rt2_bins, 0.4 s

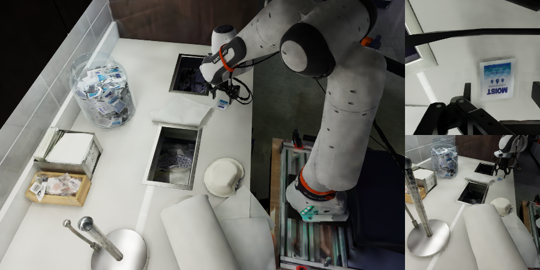R 363 -351 35, -4 0 -100, -96 26 3, 74. Camera 290 490 917, 11 -58 -81, -98 -19 0

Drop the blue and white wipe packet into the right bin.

0 128 128 119 128 129 127 38
